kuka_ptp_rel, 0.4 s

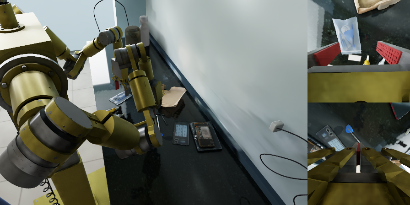R joints -54 105 -152 100 18 -117 49, 444 -81 126, 23 11 -97, -41 91 0, 0. L joints -121 -94 140 -104 -27 125 -74, 407 219 67, -1 0 -100, 19 -98 0, 82. Camera 18 -757 794, 42 67 -61, 85 -53 0

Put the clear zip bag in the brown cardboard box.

R: GRIP(0.5)
L: PTP_REL {A1 -2.17, A2 3.27, A3 -4.54, A4 3.63, A5 -1.34, A6 -2.49, A7 3.45}
L: GRIP(83.0)
